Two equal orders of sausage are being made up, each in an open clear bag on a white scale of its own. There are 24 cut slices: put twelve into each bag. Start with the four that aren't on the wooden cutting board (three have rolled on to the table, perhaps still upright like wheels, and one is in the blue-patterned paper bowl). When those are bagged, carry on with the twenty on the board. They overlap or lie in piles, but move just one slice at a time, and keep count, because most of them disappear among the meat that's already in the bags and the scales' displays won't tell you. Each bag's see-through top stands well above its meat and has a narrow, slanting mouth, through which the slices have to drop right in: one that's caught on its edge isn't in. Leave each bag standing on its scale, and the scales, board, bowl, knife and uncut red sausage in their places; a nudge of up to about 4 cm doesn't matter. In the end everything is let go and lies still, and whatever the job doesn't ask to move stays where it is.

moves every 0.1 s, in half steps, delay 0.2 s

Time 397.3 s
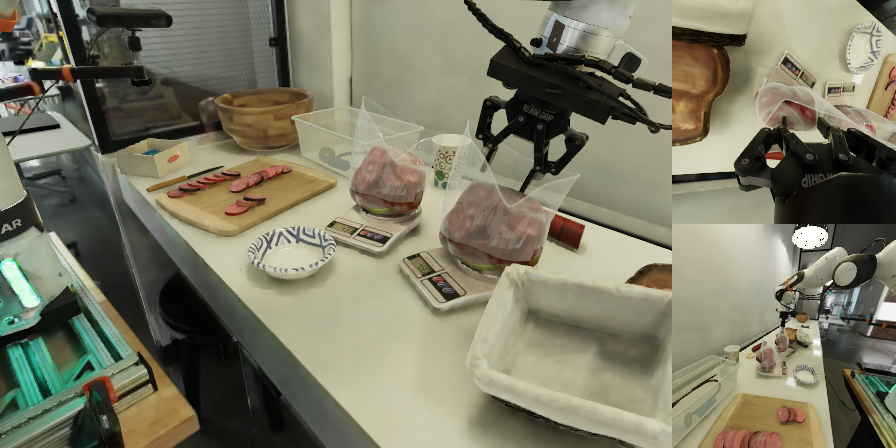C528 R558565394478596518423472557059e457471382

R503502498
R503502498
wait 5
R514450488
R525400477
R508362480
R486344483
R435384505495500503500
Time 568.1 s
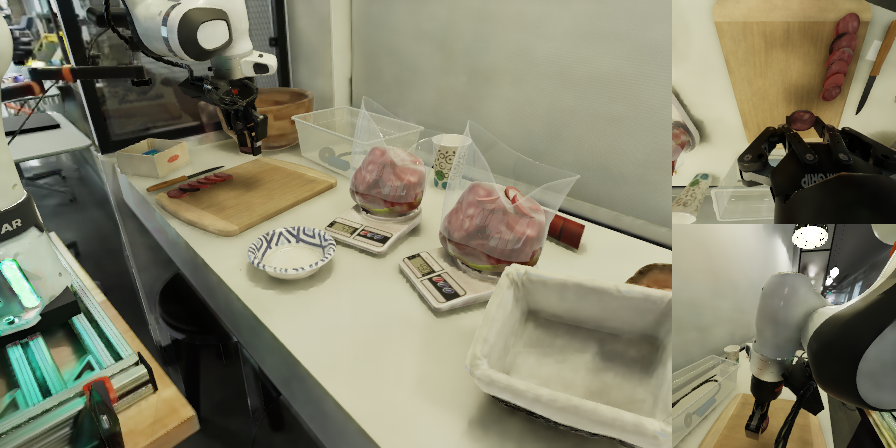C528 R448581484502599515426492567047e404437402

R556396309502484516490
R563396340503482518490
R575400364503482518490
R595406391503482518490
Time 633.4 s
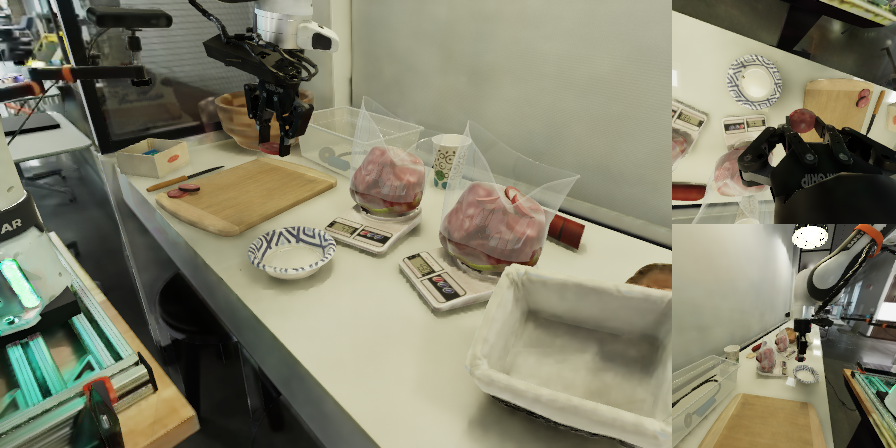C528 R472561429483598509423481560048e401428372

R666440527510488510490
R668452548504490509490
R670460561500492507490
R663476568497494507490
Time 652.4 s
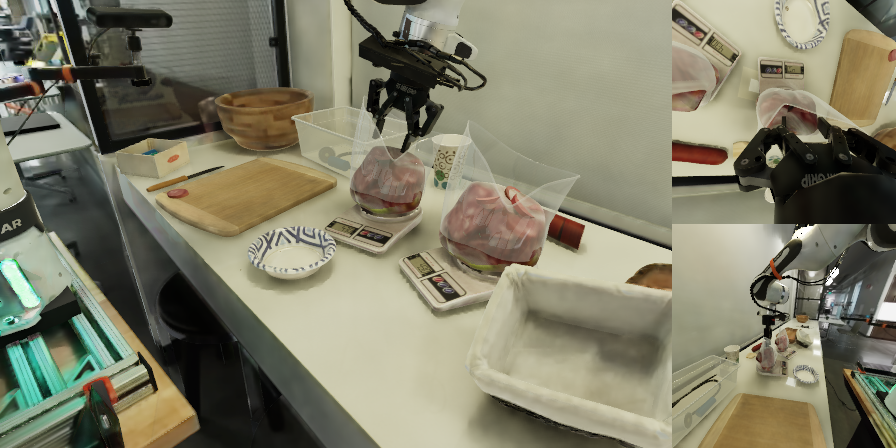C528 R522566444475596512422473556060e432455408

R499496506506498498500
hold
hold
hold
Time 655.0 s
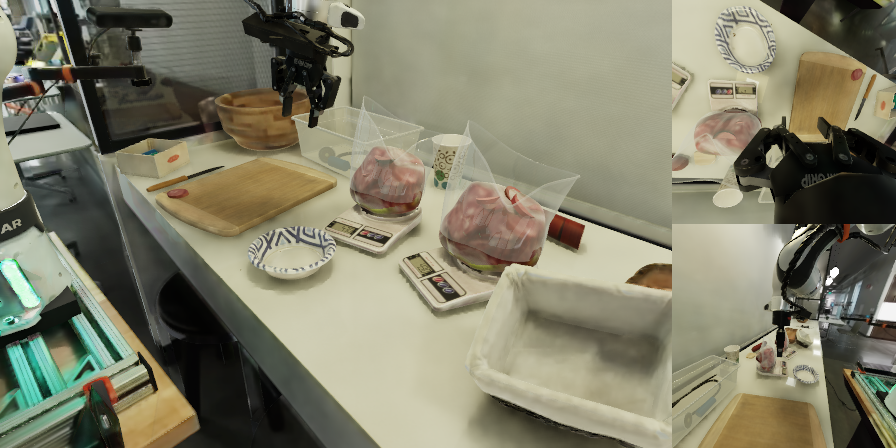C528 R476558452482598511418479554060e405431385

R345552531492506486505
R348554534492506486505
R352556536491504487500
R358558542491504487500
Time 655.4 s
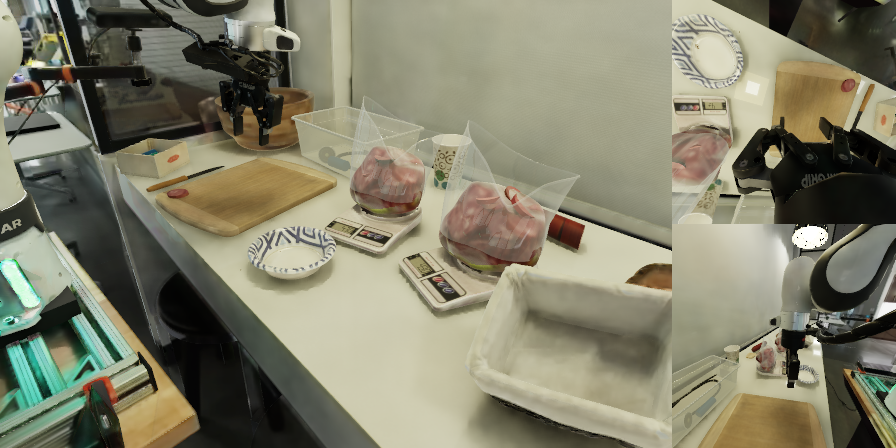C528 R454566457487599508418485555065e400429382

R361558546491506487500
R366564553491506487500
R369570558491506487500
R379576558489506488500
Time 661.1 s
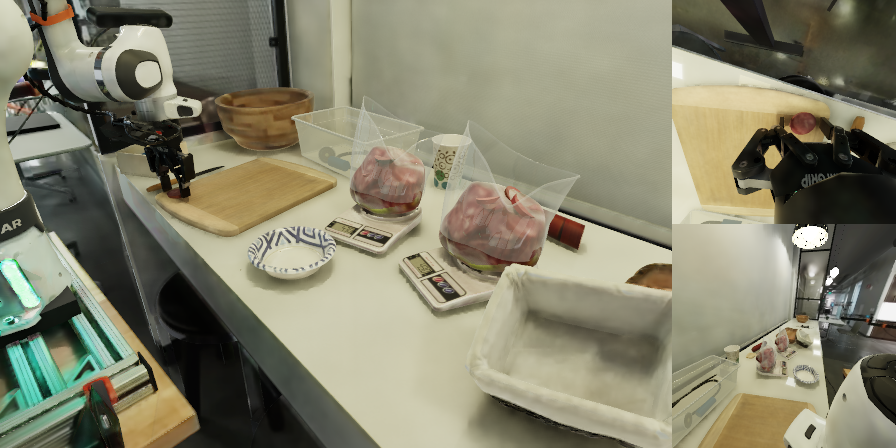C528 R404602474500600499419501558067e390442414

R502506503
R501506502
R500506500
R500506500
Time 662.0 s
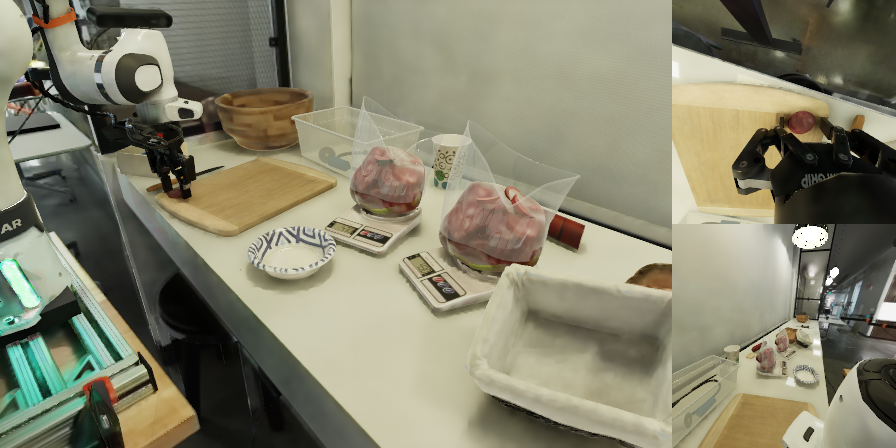C528 R404603475500600500418500558067e391442415

R500488497
R500488497
R500488497
R500488497
R499490496
R501492494
R499494491
R499498491
R497500492
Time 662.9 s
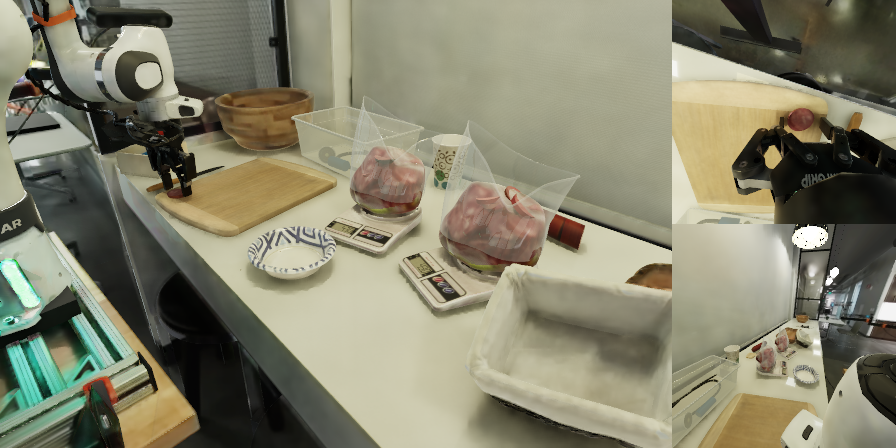C528 R404602476500600501418500558067e391442415

R498500494
R498500494
hold
hold
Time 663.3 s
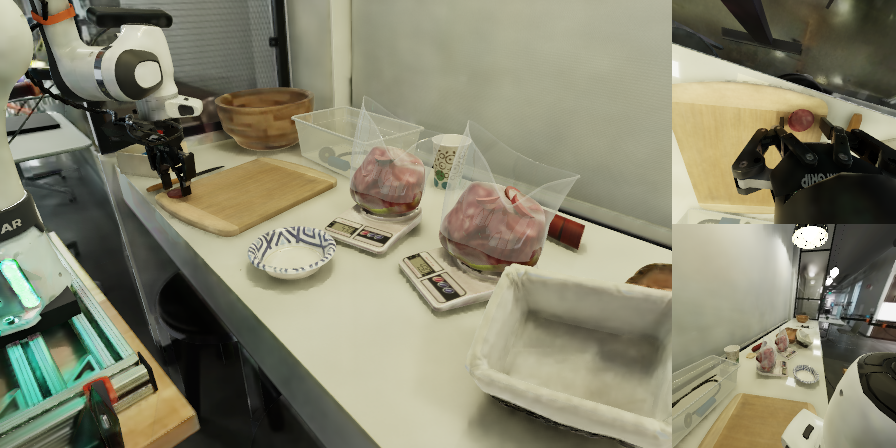C528 R404602475500600500418500558067e390442414

hold
hold
hold
R501502502500500500460
R501502502500500500460
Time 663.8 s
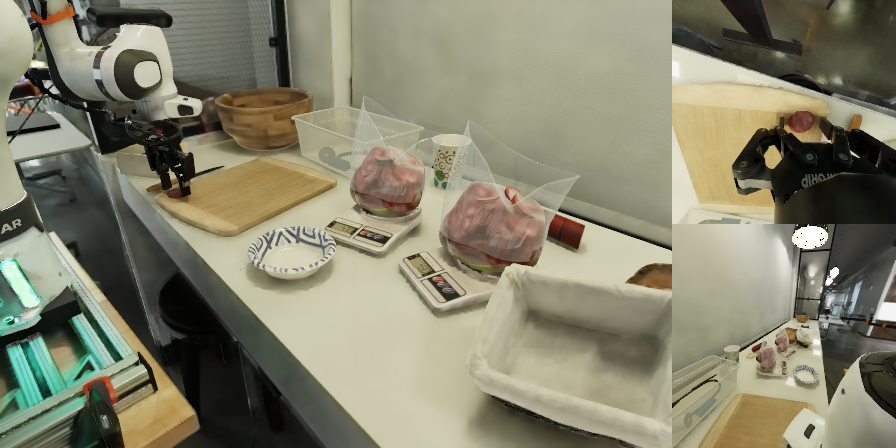C528 R404601474500600500418500558067e390441414

R501484502500500500460
R501468502500500500460
R515432497500500500460
R529402492500500500460
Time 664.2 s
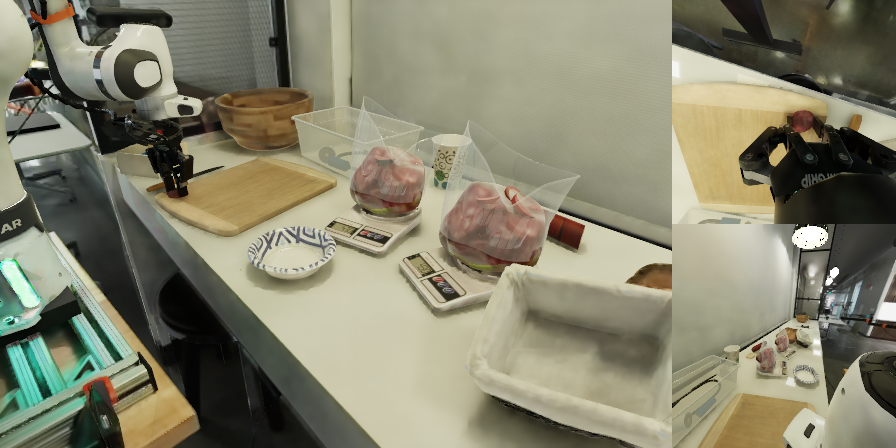C528 R404601475500600500418500558044e390441413

R552396483500500500460
R570400475
R564426472
R553450475
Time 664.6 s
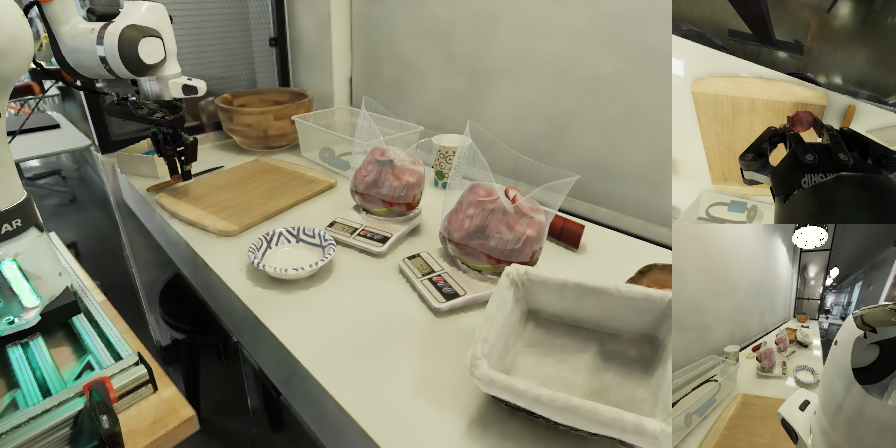C528 R409590474500600499418501557044e391436404

R530476484
R513492491
R505500497
hold
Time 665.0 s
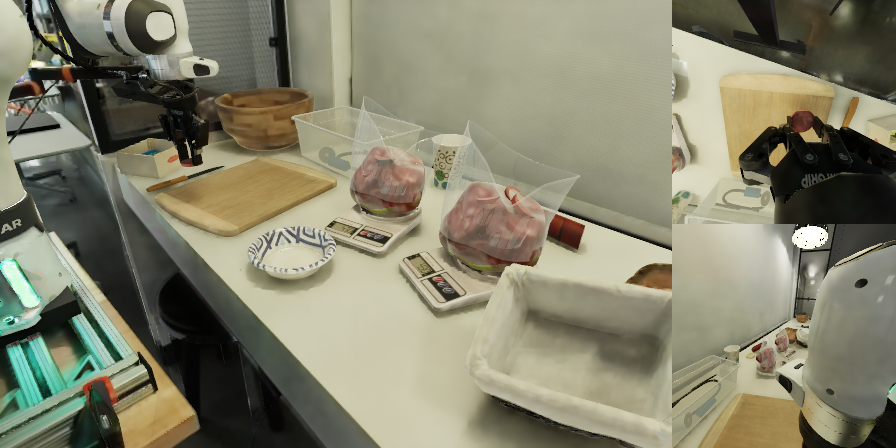C528 R417582471500600500419500558044e393432395

R504500502
R504500502
R504500502
R504500502
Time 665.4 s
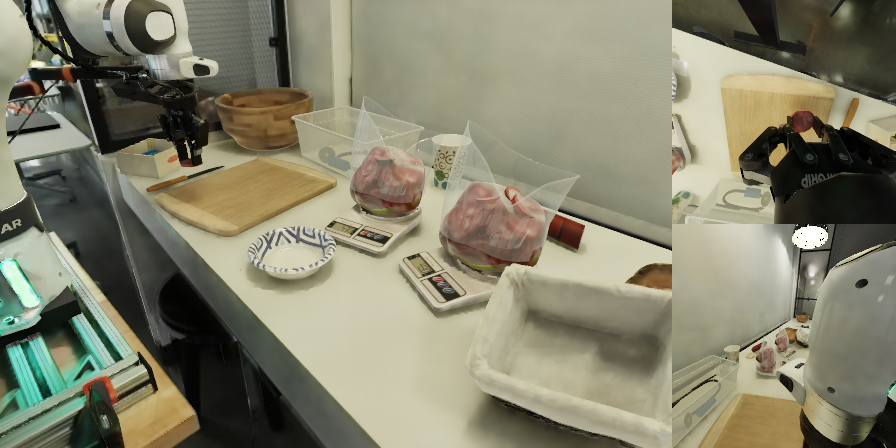C528 R417582471500600500418500558044e393432395

R502500503
hold
R499500506
R499500506
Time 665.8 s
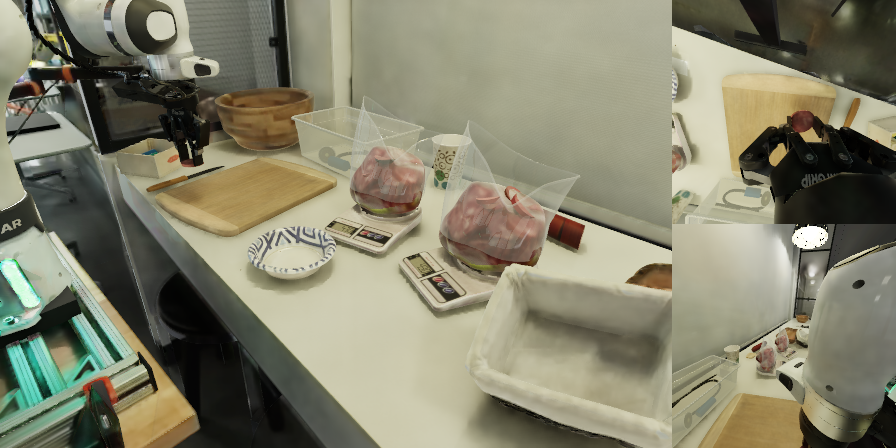C528 R417582470500600500418500557044e393432395

R501500504
hold
hold
hold
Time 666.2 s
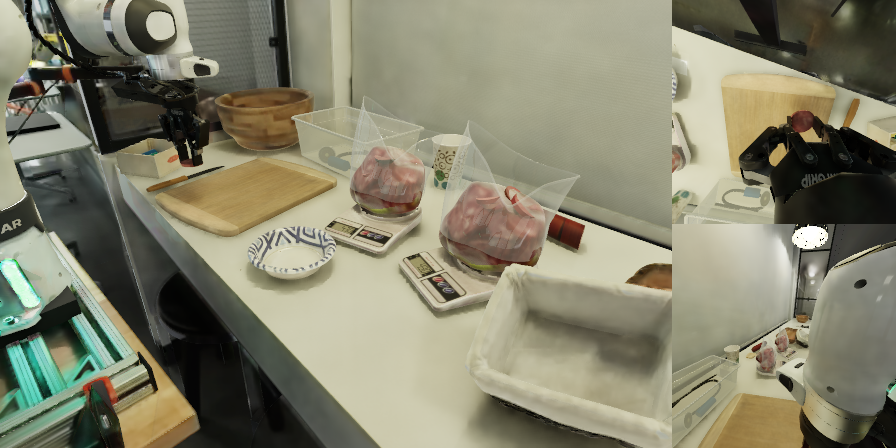C528 R417582471500600500418500557044e393432395

hold
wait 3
R540484460
R582466418501502502490
R629442377503502505490
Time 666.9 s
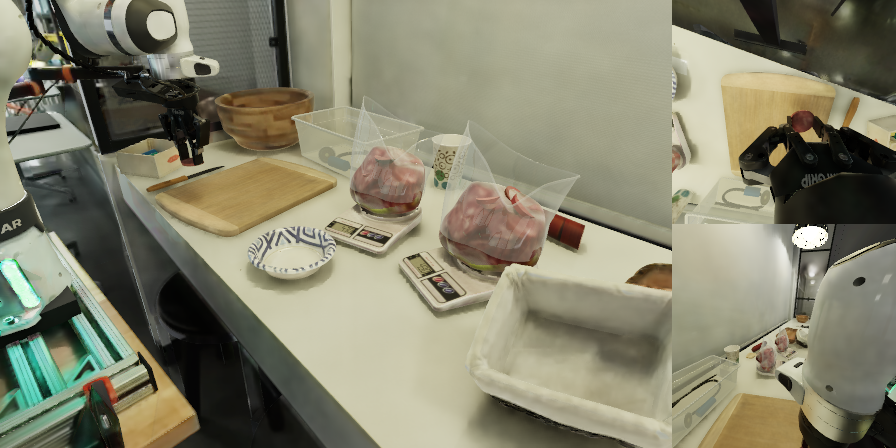C528 R417581471500600500418500557044e394431394

R652422348509500509490
R650414352512500514490
R637414369517498517490
R628418397518498519490
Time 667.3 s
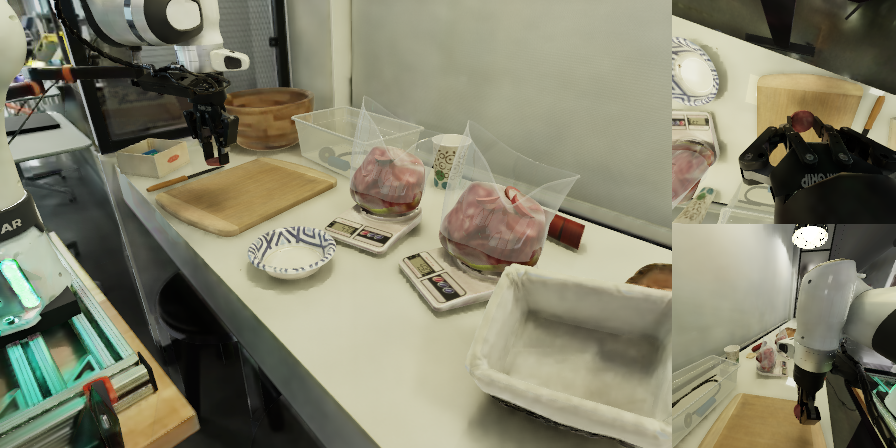C528 R438576456499600499419499558044e397429385

R628426422519498521490
R638428449519498521490
R652432469517500520490
R664436487514500517490
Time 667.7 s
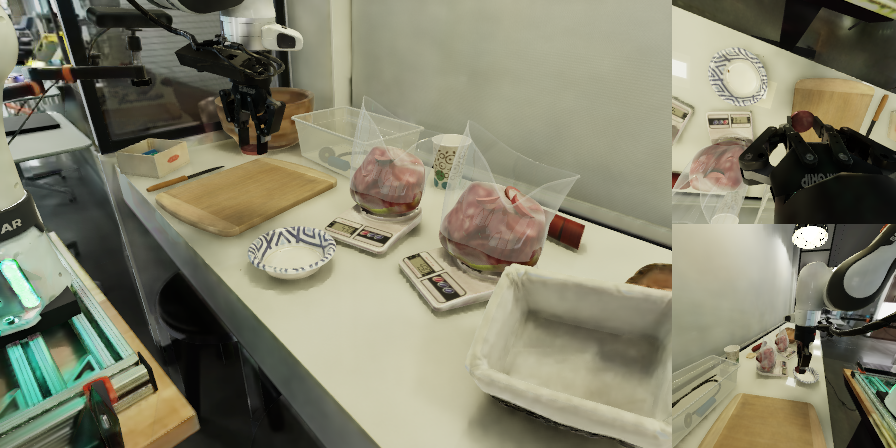C528 R461564438490599506419488558044e399428370

R676442500510498515490
R686452513505498511490
R693458523501498509490
R695472534
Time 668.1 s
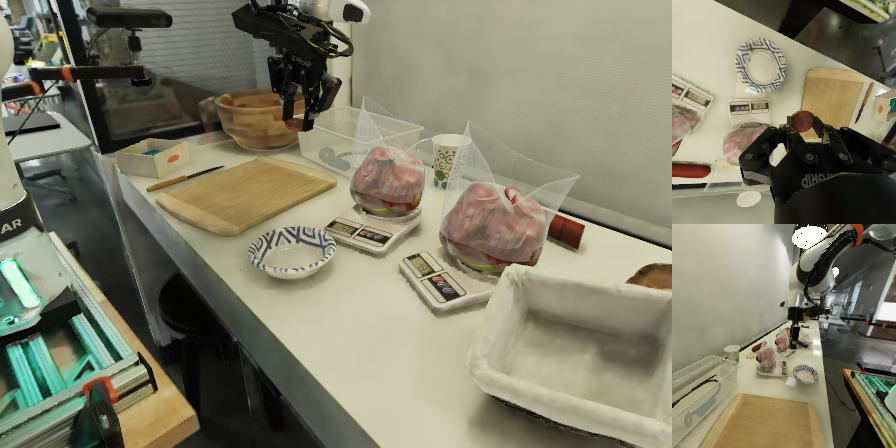C528 R483551433481597516421475556044e404429374

R696484542
R682514550
R668540555
R625576552
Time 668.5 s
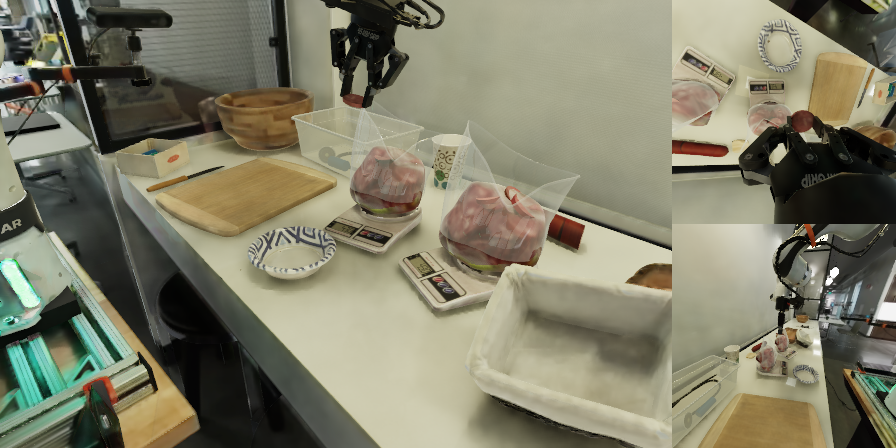C528 R509543435478596518422472556044e416436391

R588602545
R534620537
R493626532
R483596532
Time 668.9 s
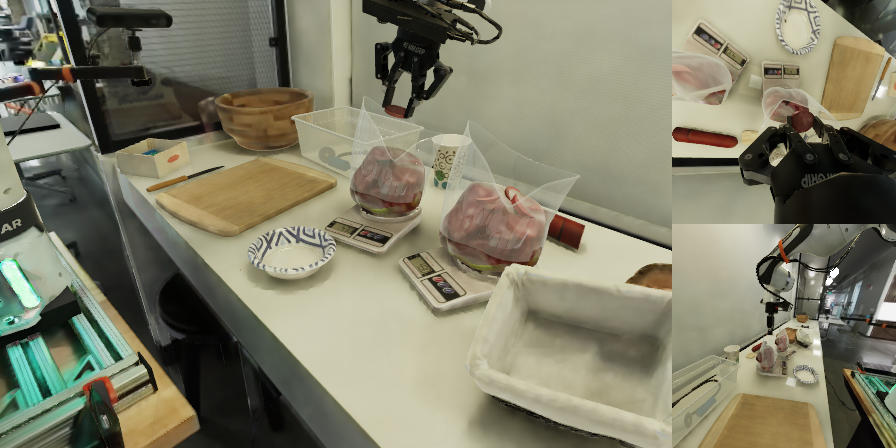C528 R525552440477596515422472556044e429449403

R482568527504500495490
R494526519504502492490
R504500512506502491490
R509492509506504491514
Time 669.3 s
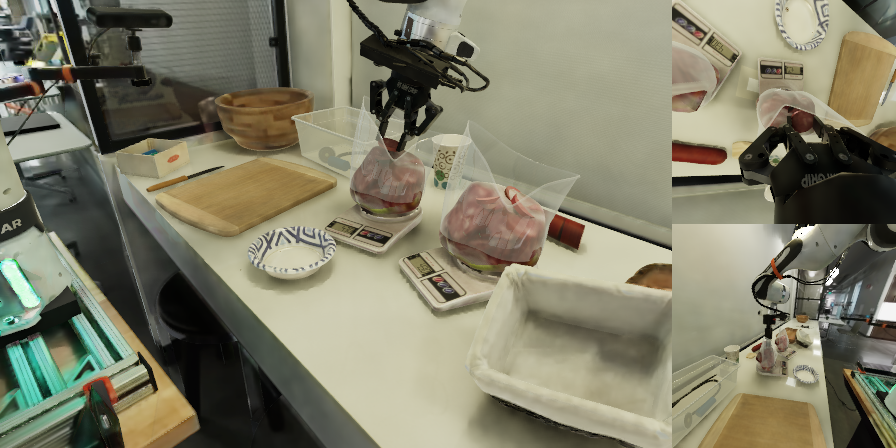C528 R522566443474596513422471555044e432454407

R506492508505504494512
R505494507505504494512
R505498507505504494505
R503498505505504494500
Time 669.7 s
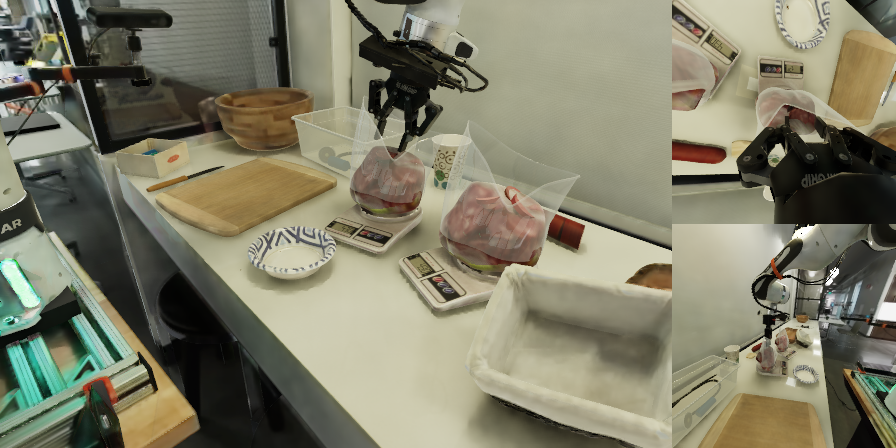C528 R522566443475596513421471555053e432454407

R503498505505504494500
R502500503504502495500
hold
R497500502
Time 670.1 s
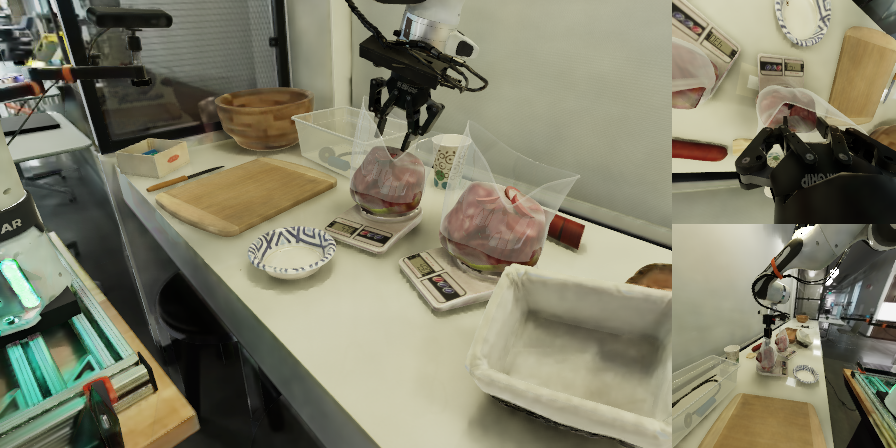C528 R523566444476596515421472555056e432454407

R497500502
hold
hold
hold
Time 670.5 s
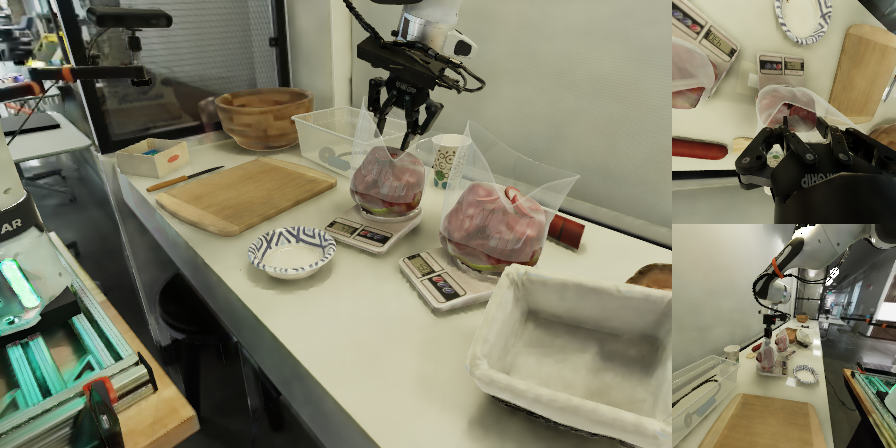C528 R522566444477596516421472555056e431453407

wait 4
R513448491
R525394480
R520334466
R509294454
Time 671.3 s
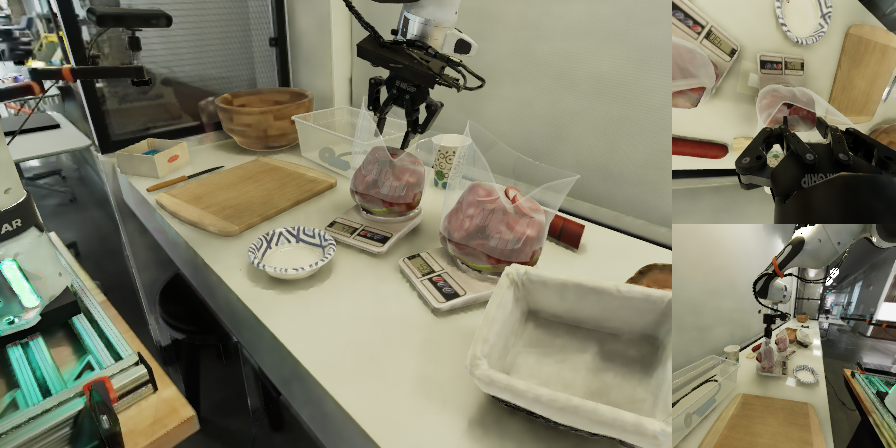C528 R522565444478596516421473555056e430453407

R479296425490508497507
R451314400483516490507
R435352387475526481518
R420382387471530476513
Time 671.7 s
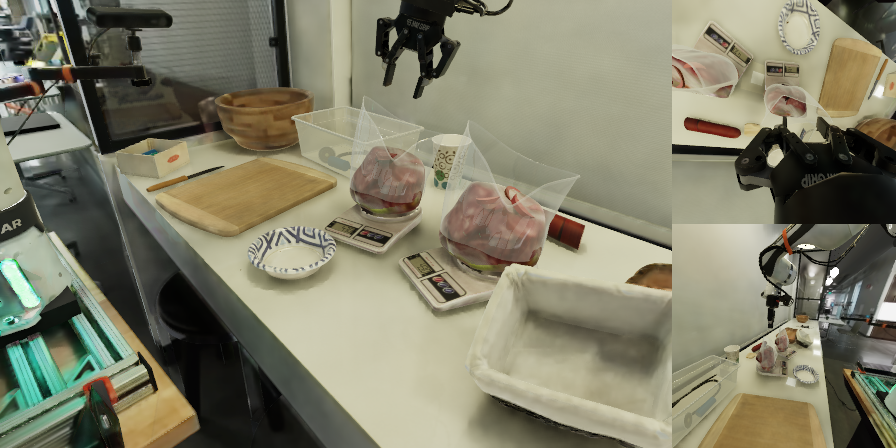C528 R526537436481597516420475555060e425444398

R431420419475530476522
R444448449482526478512
R467484481488518484513
R488508501492514489500
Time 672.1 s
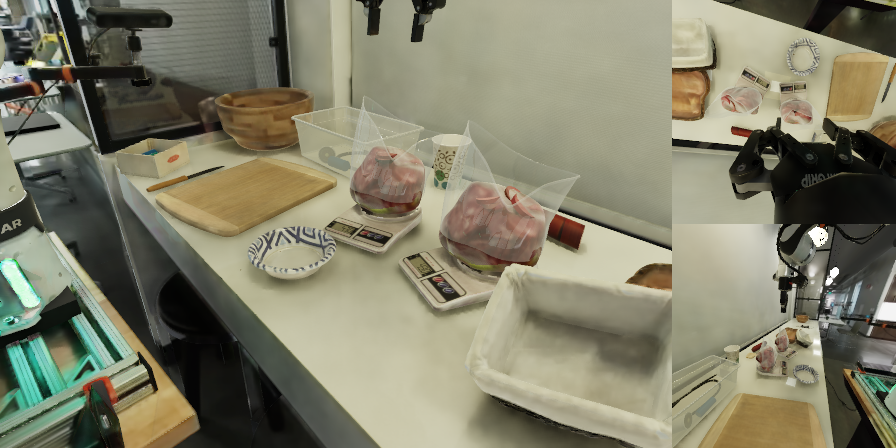C528 R520520421492600505425491565076e412432383

R499516506491510491500
R507512503491508494500
R509504499492506496500
R510496498494506495500
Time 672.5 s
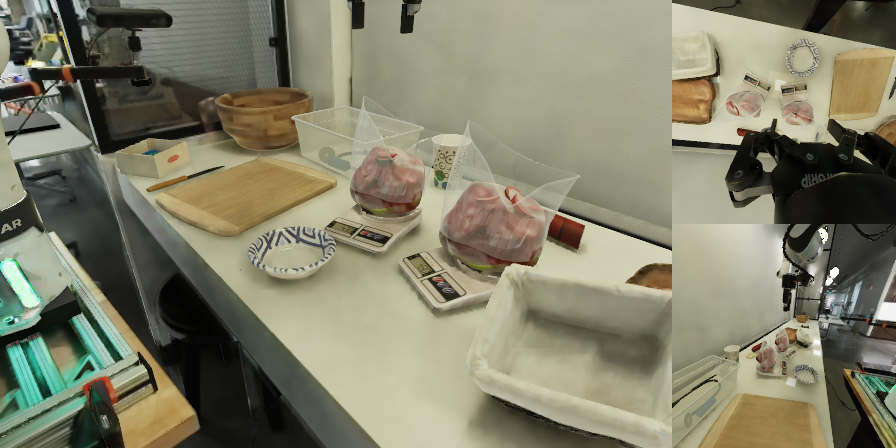C528 R515518420498600503429496570089e406429375

R512496496494506495500
R511496495494506495500
R509496496495506496500
R506496498496504498500
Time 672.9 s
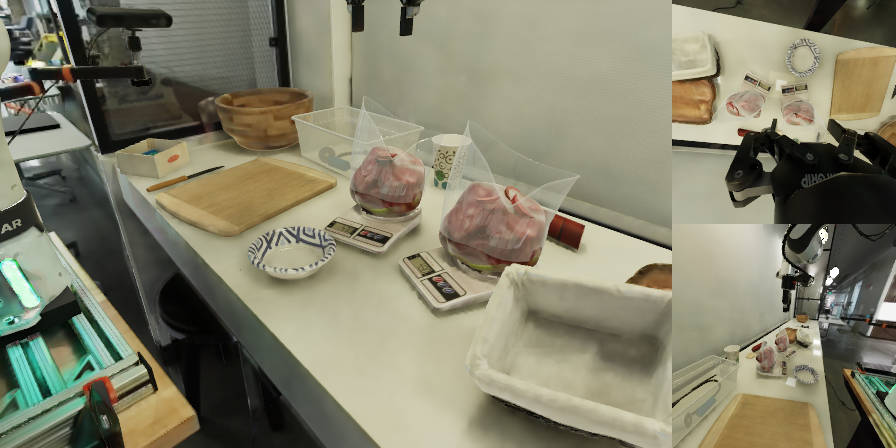C528 R515519420499600502429497570089e406429375

R504496499
R503496498
R503498498
R503496498
